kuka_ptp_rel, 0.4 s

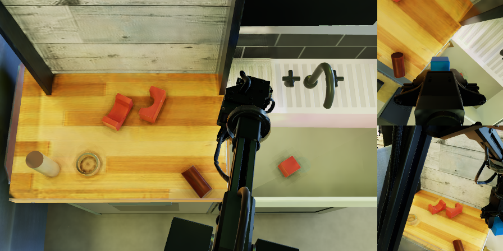R joints -13 24 10 2 53 -57, 345 -85 185, 2 -1 -100, 67 -74 2, 29. Camera 150 3 817, 30 -1 -95, 2 -100 1

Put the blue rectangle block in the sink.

PTP_REL {A1 -5.00, A2 4.59, A3 1.87, A4 0.52, A5 -6.43, A6 -12.86}
GRIP(17.9)
